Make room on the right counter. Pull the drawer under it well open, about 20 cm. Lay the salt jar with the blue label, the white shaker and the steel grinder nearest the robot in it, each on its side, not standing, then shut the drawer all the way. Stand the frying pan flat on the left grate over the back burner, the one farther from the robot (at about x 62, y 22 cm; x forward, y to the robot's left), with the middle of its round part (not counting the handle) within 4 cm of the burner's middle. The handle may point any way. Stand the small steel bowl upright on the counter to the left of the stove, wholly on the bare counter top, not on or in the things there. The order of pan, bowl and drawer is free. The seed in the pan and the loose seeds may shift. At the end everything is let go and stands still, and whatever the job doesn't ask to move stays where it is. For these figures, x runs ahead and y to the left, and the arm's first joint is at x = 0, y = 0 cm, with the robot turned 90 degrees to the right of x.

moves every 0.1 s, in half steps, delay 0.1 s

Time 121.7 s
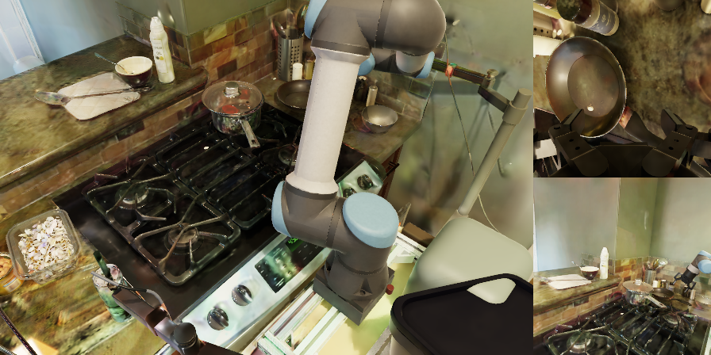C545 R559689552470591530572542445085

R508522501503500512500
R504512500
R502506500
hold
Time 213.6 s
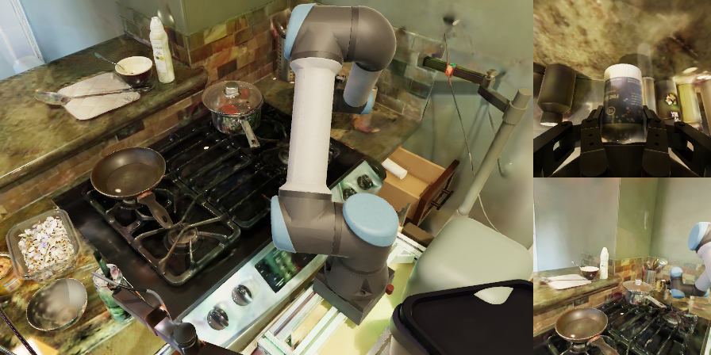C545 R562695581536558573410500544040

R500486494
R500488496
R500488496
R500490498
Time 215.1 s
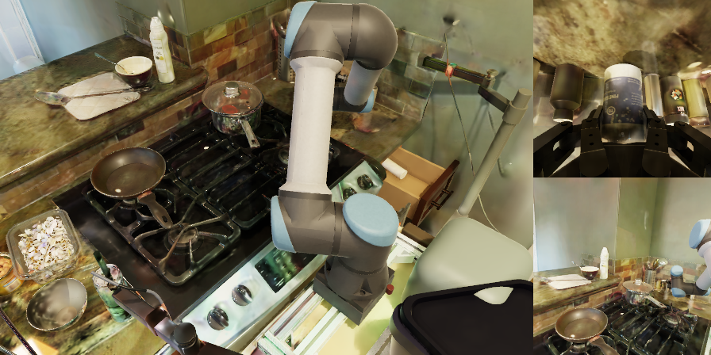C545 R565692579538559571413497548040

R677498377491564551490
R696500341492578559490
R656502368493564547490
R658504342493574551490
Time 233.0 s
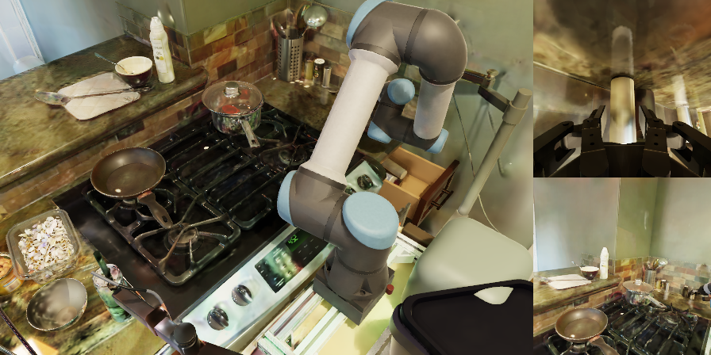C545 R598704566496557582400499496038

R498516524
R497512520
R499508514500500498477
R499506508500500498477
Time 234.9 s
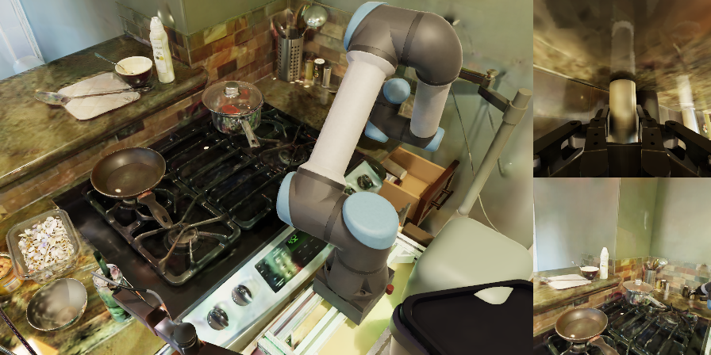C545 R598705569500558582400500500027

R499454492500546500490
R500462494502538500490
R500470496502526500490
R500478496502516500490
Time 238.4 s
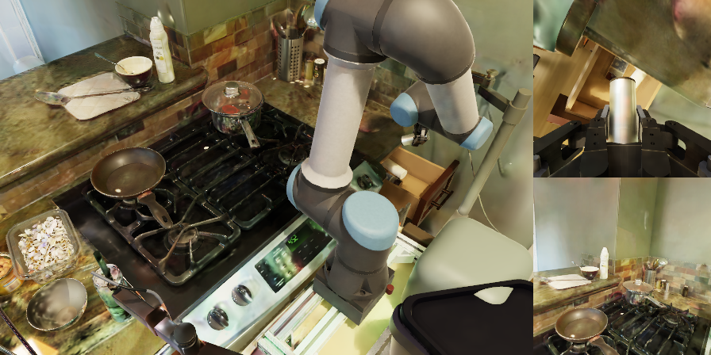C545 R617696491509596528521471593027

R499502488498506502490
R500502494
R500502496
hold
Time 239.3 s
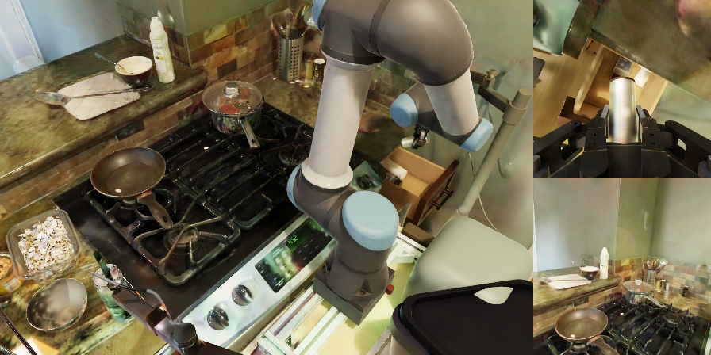C545 R616696489508596527526472593027

R561592552513544511490
R578630565517560515490
R587664573521572521490
R585692571524580525490
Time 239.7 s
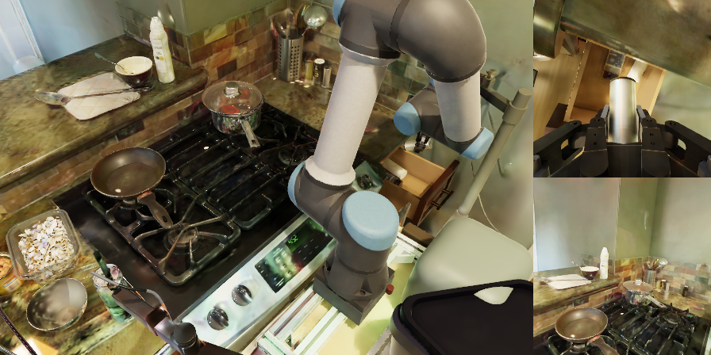C545 R621703493509595529538470587027

R576710563526584526490
R561714550526582526490
R544704535524576527490
R529678522521564523490
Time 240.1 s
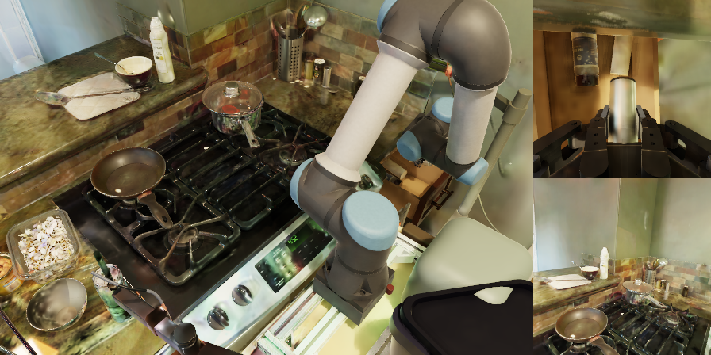C545 R632729501511593536571468563027

R517638513515548519490
R508592507511532511490
R502556506506518508490
R500530504504508504490
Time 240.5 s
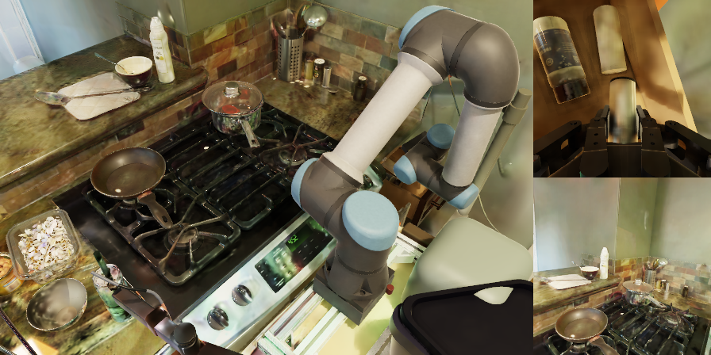C545 R635746503512591540585470543027

R500516504
R500510502
R500506502
R500506502
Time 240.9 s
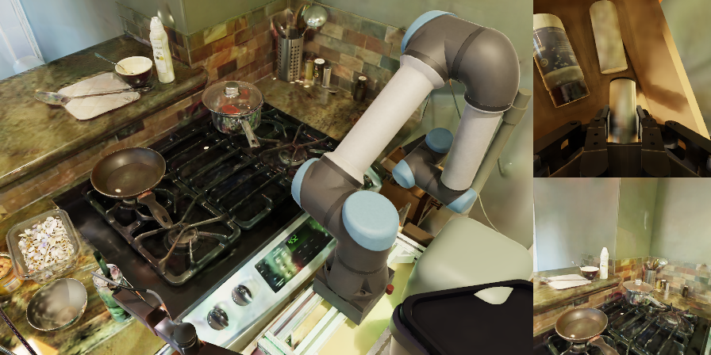C545 R635749504512591541587470540027

hold
hold
hold
hold
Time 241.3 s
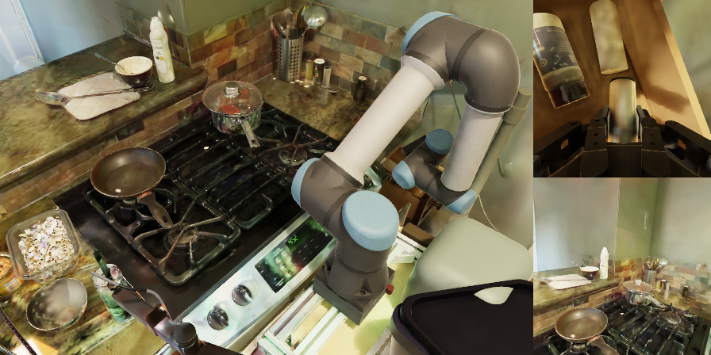C545 R635750504512590541587470540027

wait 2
R502508504
R505520510502502498490
R505520510
R507528514504502496490
R505530514
R505530514504500496490
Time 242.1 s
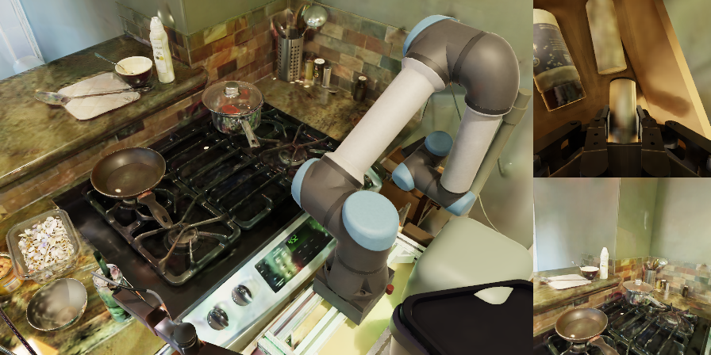C545 R636752505513590542587469540027

R503532512
R503532510
R500526506
R500518504502500500514
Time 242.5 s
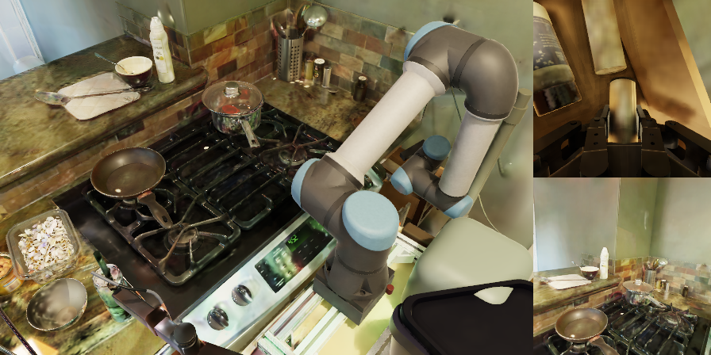C545 R637756506514589543586468539027

R498510502502500500514
R498506502502500500514
R498502502500500500514
R498502502500500500513
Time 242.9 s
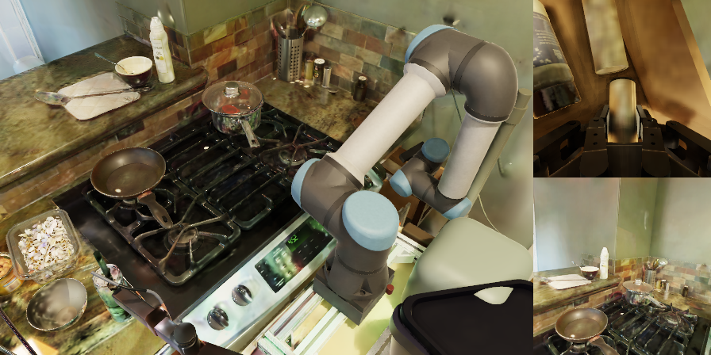C545 R637757506514589543586467539028

hold
hold
hold
hold
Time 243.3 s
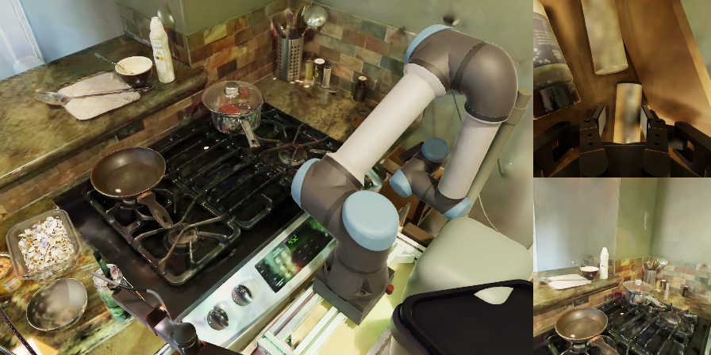C545 R637757507514589544586467539041

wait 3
R498488496
R498478494
R495468488496500502500
R495460484496500504500
R495454482494500504500
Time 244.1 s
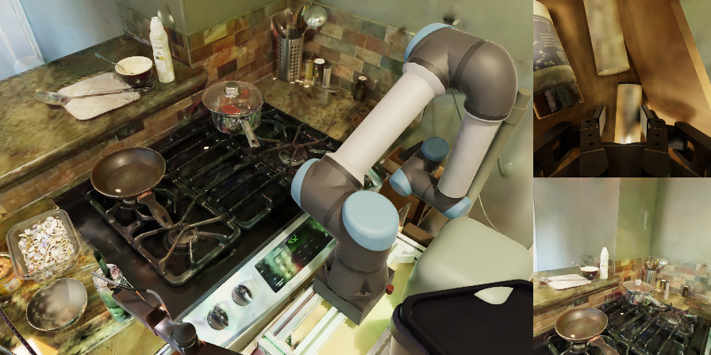C545 R636756506514589543586468539041

R495450482494500504500
R497460486
R499470490
R502480494
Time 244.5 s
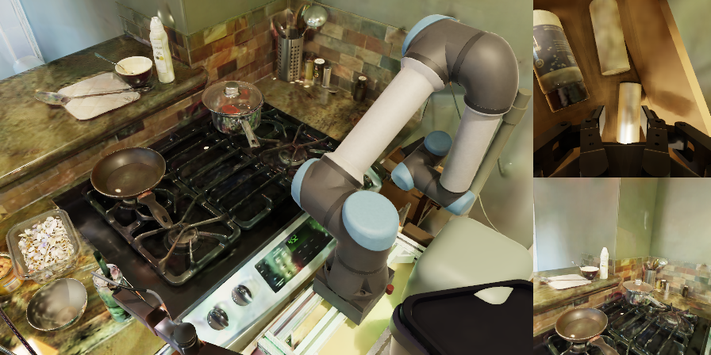C545 R635752504512591541587471540041

R504486496
R504490496
R504492498
R504496498
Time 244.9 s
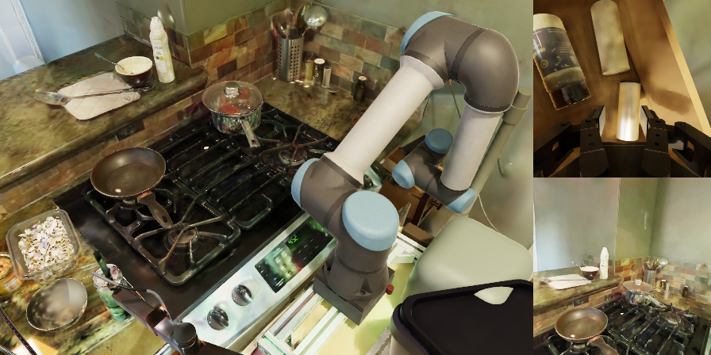C545 R635750504511591540587471541041

hold
hold
hold
hold
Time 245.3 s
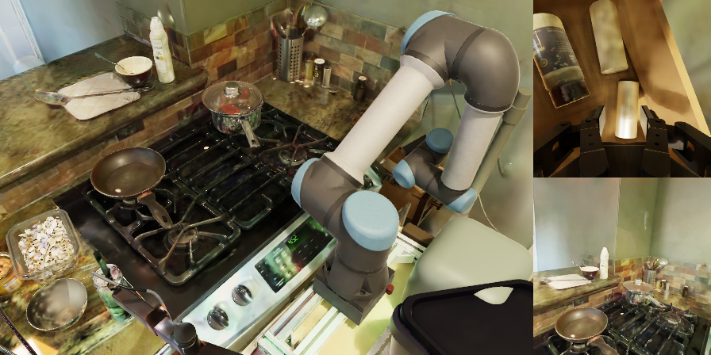C545 R635749504512591540587471540041

hold
R500492494498496500493
R501482488494492498493
R503472482492488499493
R503470480492488499490
R503466478490486499489
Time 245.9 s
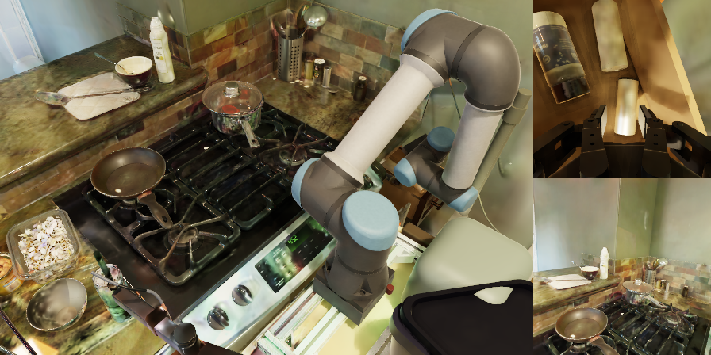C545 R635748503511591539586471542037

R502464476490486499492
R504460476490484499492
R505464478490486499494
R504464476490486499490
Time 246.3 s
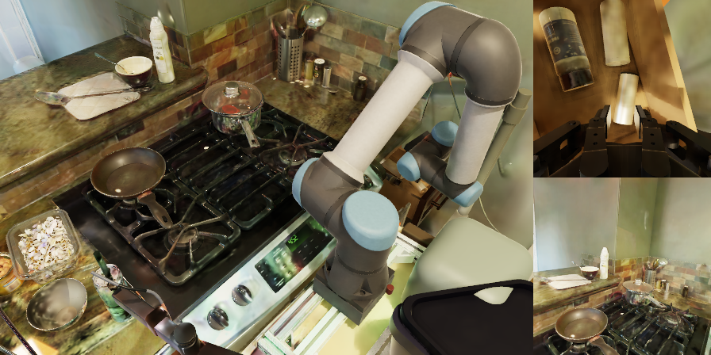C545 R636744500510593536583472548028

R502462476490486499492
R502460474488486499493
R502464476490486499493
R502464476490486499489
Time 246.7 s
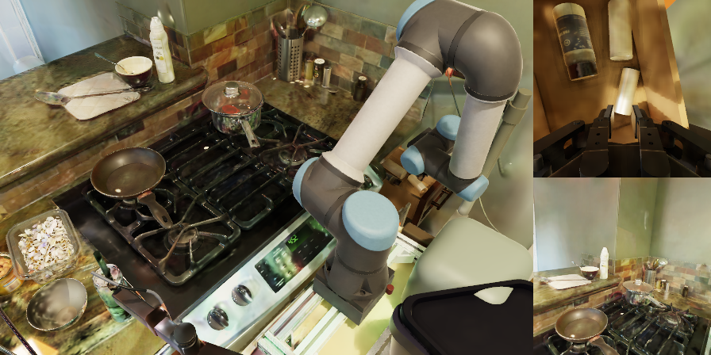C545 R636740498508594533580474554022

R502464476490486499493
R504462474490484499493
R502464476490486499492
R504464474490486499490
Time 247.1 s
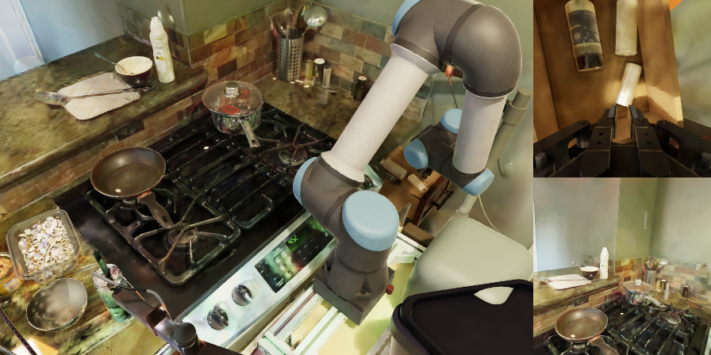C545 R637735494507595529576476561013

R504464474488486499493
R504462472488486499493
R504466474490488499493
R506470470490490497493
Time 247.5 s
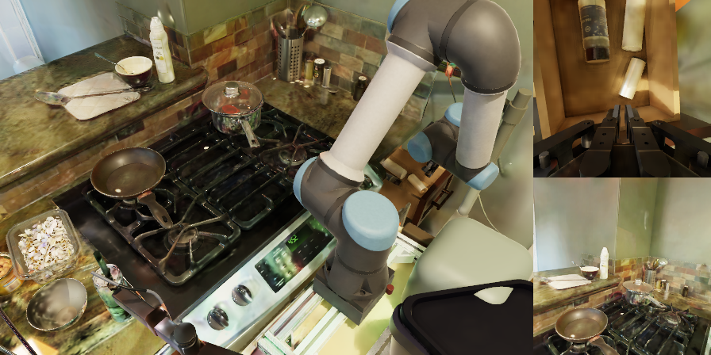C545 R637731491506597525572478566006

R510474467490492497500
R512476461488492495500
R510480463488494495500
R512484461488496495500
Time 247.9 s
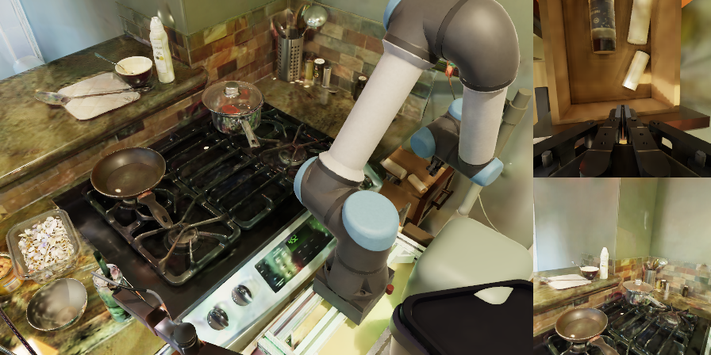C545 R639727487507598521569480570002

R511490459490498495500
R513494457490500495500
R511496459490500495499
R513498459490500495499
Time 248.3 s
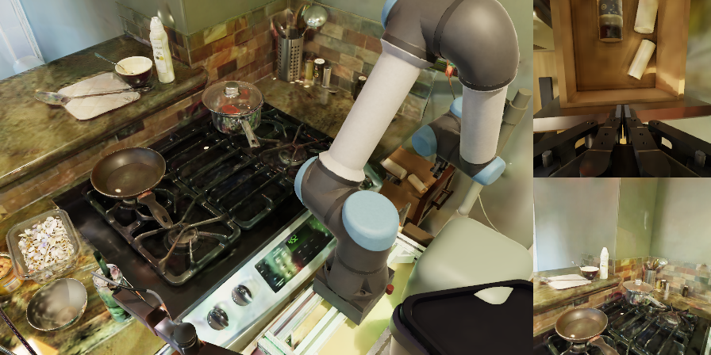C545 R640726483509598517567482572001

R513498457490502493499
R515498455490502493499
R513498459490502493499
R513506459492502493499
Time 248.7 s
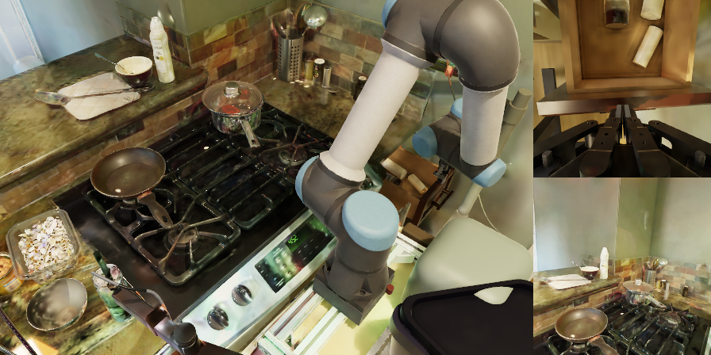C545 R642726478512599512567483572001

R512512461492502495499
R514518461492502495499
R508516469492502497499
R505526478494500496499
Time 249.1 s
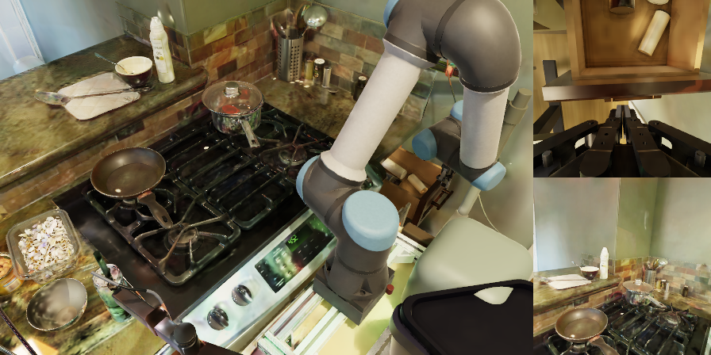C545 R644726474514599509567483572001

R501534488
R498544494
R496542496
R486538507502500504499
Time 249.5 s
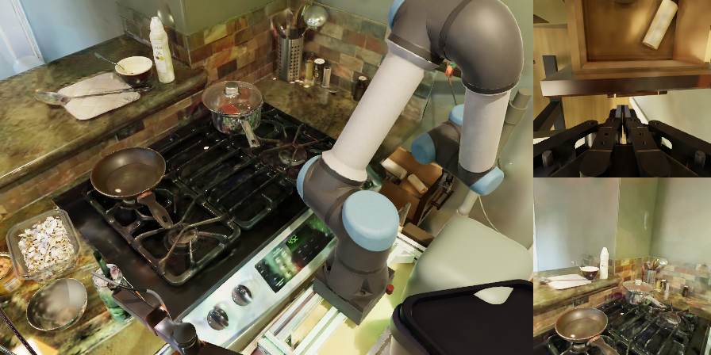C545 R645730471516598507567484572001

R479530515504500508499
R469526524507498510499
R471520522505498510499
R468514526507498510499
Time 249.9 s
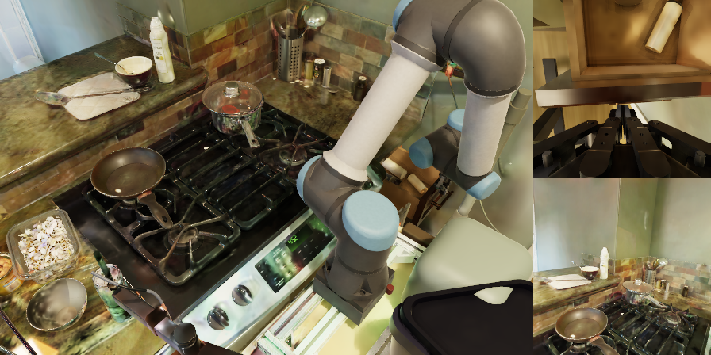C545 R643733472514599508567484572001

R466510528507498510499
R462508532509498511499
R464508530507498512499
R462508532509498511499
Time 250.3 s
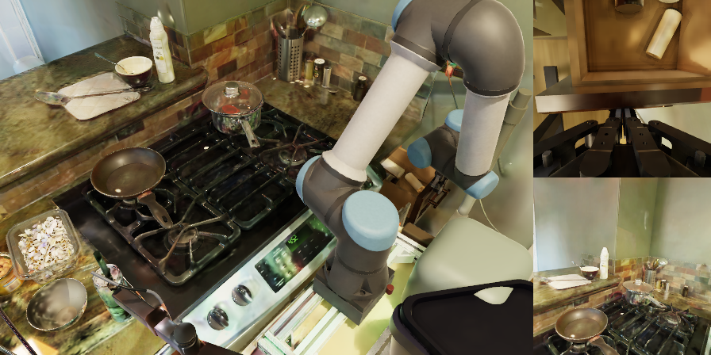C545 R640734475511599511567484572001

R462506534509498513499
R460506537509496513499
R462506532509496511499
R462506534509496513499
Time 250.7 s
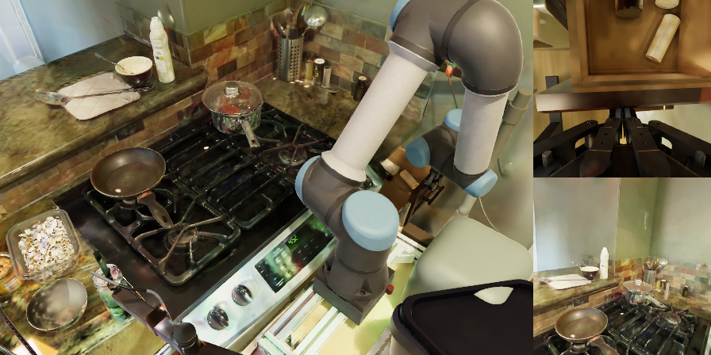C545 R636734478507599514568485572001

R462506534509498513499
R460506537509498515499
R464506532509498513499
R462506534511498515499
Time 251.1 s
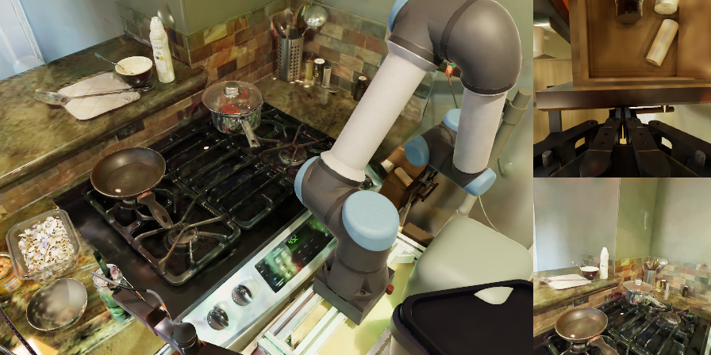C545 R632735483502598518568485572001

R462506534511496515499
R460506537511496517499
R462506532511496515499
R462506534511496517499
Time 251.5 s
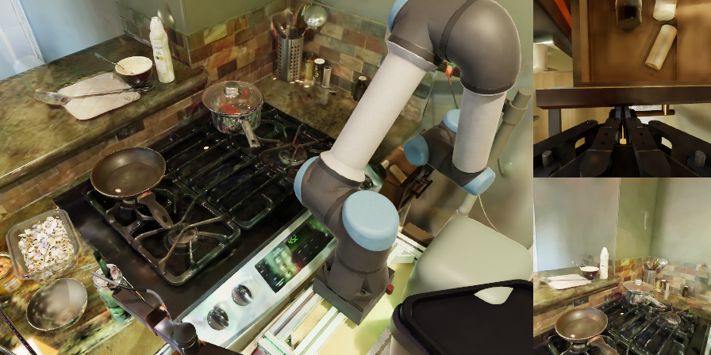C545 R629735486497597522568486572001

R460508535513496519499
R460508537513496521499
R462508534513496519499
R462508534513496521499
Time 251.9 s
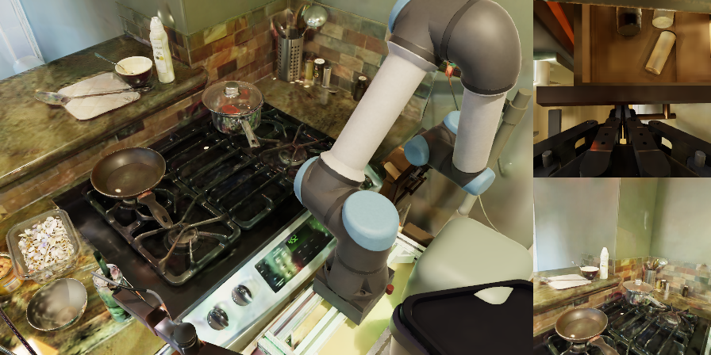C545 R624735490489595528568487572001

R462508534515496521499
R460508535517496523499
R464508530515498521499
R464508532517498523499
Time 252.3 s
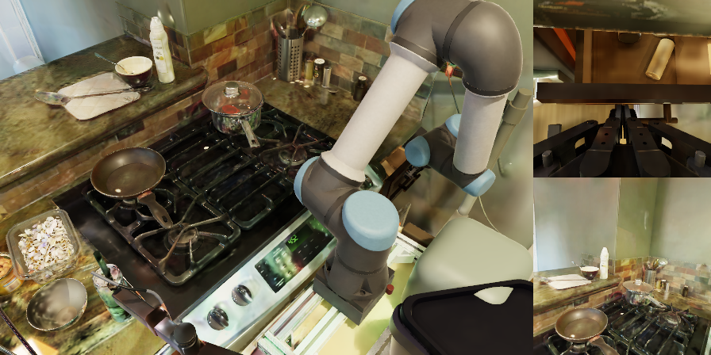C545 R620736494480592533568488573001

R464508532518498525499
R464508532518496527499
R466508530518496525499
R468506530518496527499
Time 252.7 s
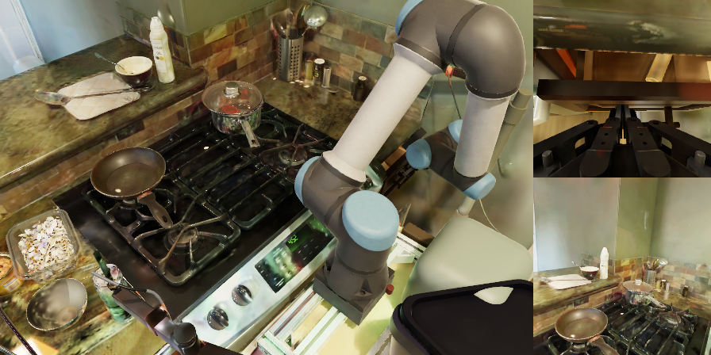C545 R616737498472587540568489573001

R470506528518496525499
R472506526518498525499
R473506524515498523499
R475506522515498523499
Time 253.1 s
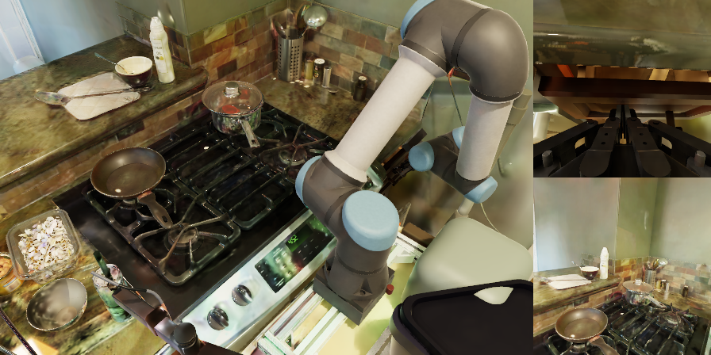C545 R612737501462581545568491573001

R481506517511498517499
R483504515509498513499
R483504515507500512499
R485504515507500510499
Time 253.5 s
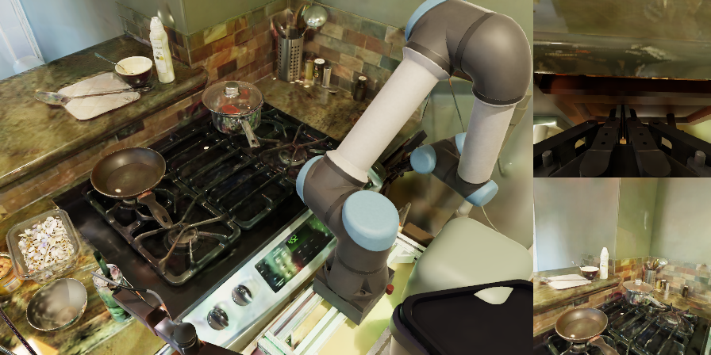C545 R610737503456575549568492573001

R485504515504500508499
R485504513504500508499
R485504513504498508499
R485502513504498506499
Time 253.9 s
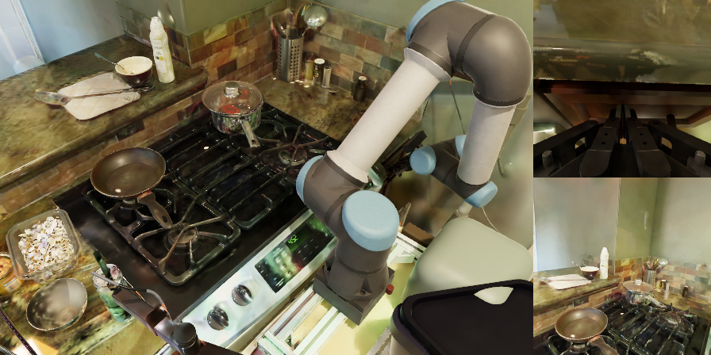C545 R609738505454573551568492573001

R487502511504498506499
R487502511502498506499
R487502511
R487502509
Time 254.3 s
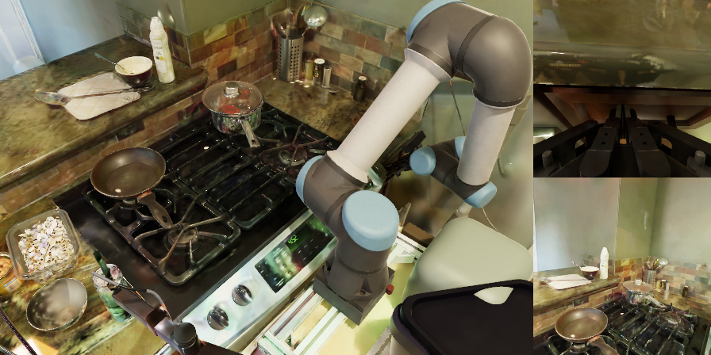C545 R607738506453571552568492573001

R489502509502500504499
R489502509
R491502509502500504499
R489502509
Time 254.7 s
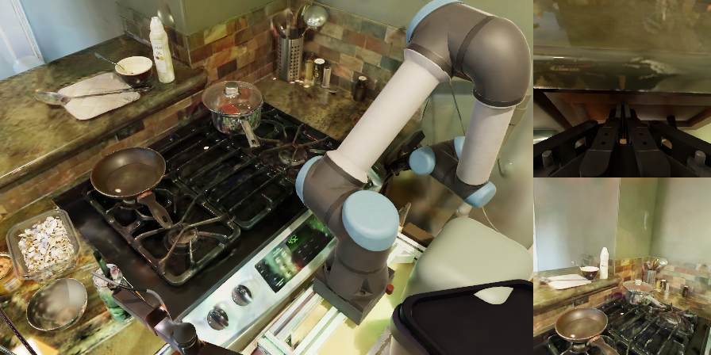C545 R607738506452571552568493573001

R488502507
R490502507
R490502507
R490502507
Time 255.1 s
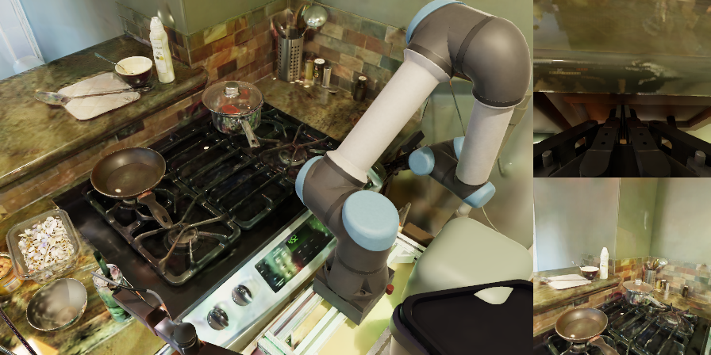C545 R606738507451570552568493573001

R490502507
R490502507
R490502507
R490502507
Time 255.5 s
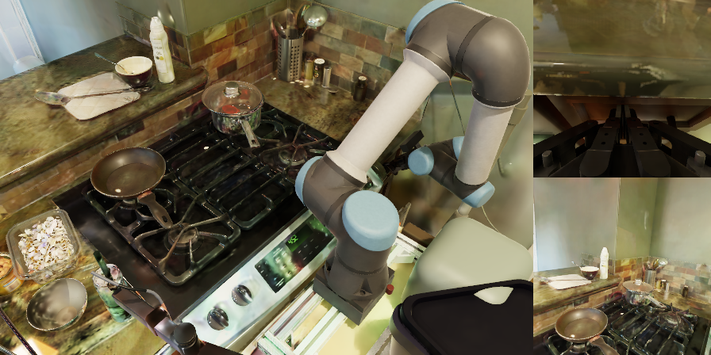C545 R606738507451570552568493573001

R492502506
R492502504
R494502504
R494502502
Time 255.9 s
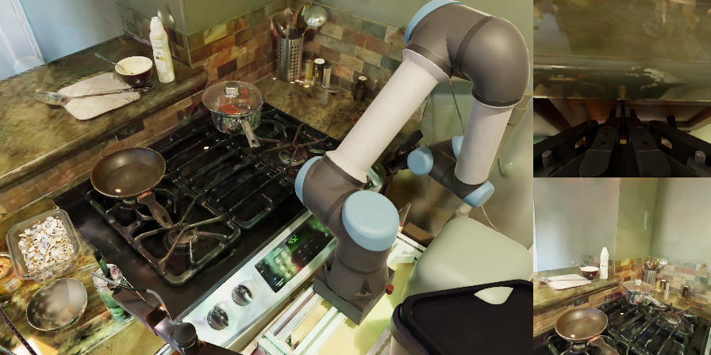C545 R605738508451570552568493573001

R494502502
R496502502
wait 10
R506494494498500498499
R513488485496500496499
R515486483494500494499
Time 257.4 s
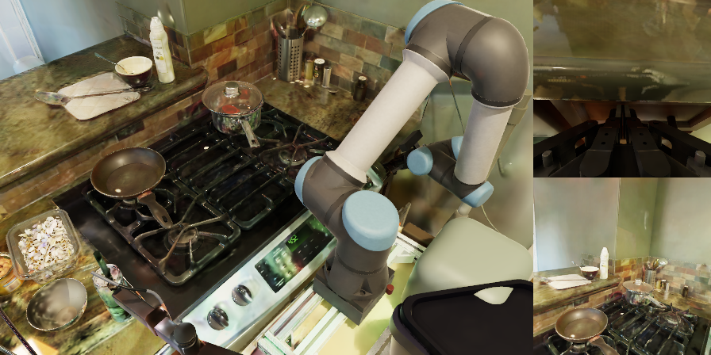C545 R605738508451570552568493573001

R521480479491500491514
R525476476489500489500
R525478478491502489500
R525474476489502487515
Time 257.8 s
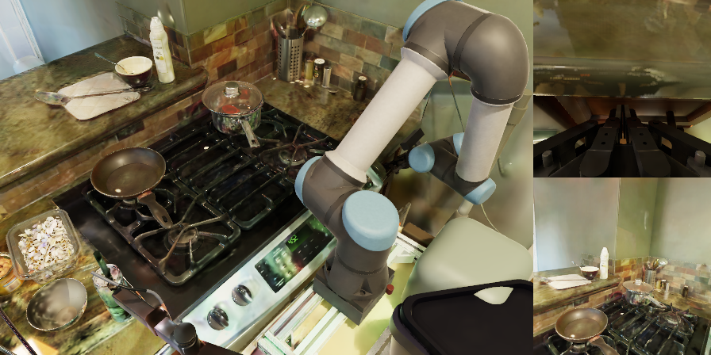C545 R607736506453573550568494573005

R527470476487502485509
R523472479487502487500
R525468476485502485515
R525466476485502483515
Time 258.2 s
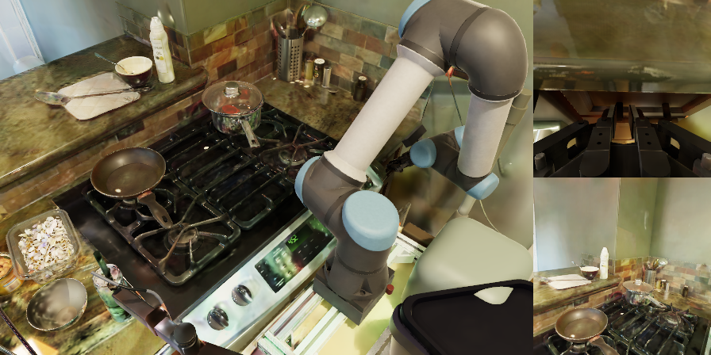C545 R609733504457577547568493573016

R521470479487502485514
R521466479485502483528
R521464479485502481520
R519468481487502485514
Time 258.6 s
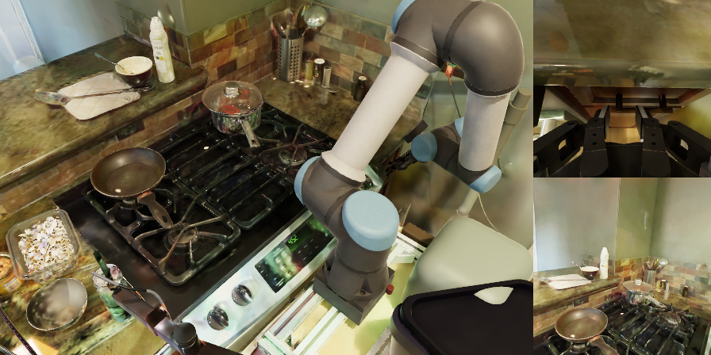C545 R612730502462582542568494573030

R519466481485502483528
R521464479485502483520
R517468481487502485514
R517464481487502485527
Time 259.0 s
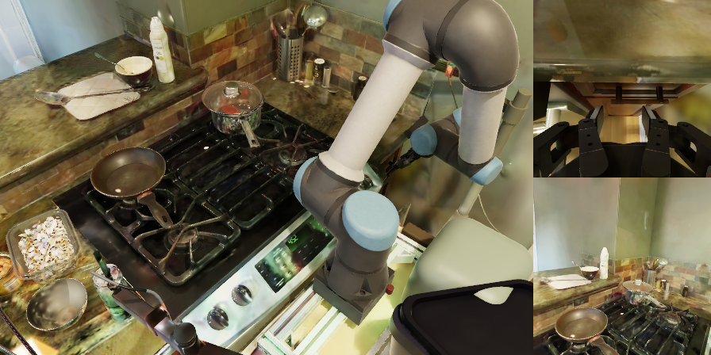C545 R614727500468587537568493573048

R517462481487502485520
R515466485489502487514
R515462483487502487527
R517460483487502485520
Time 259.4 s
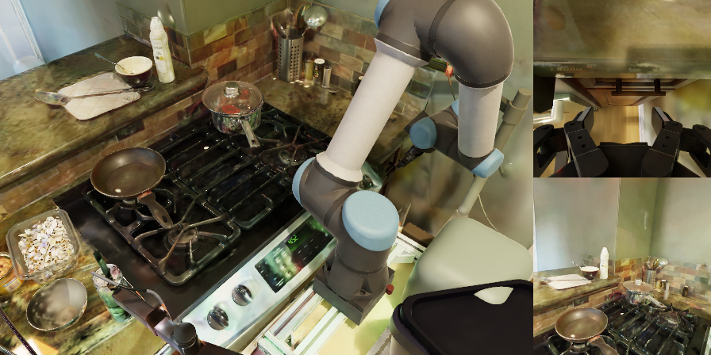C545 R615723498473590534568493573065

R517462485489500487514
R513470489491500491513
R512478493496500492506
R508486496
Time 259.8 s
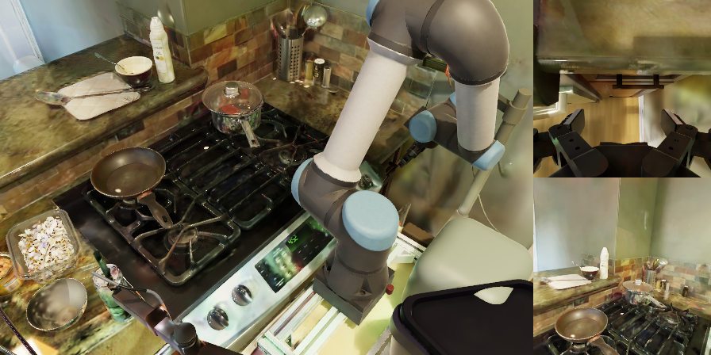C545 R616719496478593529568494573085

R506490498
R506492498
R506494498
R504494498
